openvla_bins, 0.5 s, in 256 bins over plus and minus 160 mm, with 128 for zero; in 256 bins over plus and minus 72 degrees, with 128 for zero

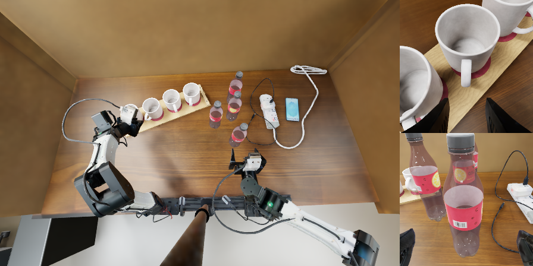R 188 78 716, -3 -84 54, 100 -4 1, 93. L -304 -60 840, 32 -40 86, 92 35 -18, 32. Camera 879, -4 -34 -94

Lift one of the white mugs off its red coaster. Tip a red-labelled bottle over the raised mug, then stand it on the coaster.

122 123 131 129 127 126 255 128 128 128 128 128 128 87
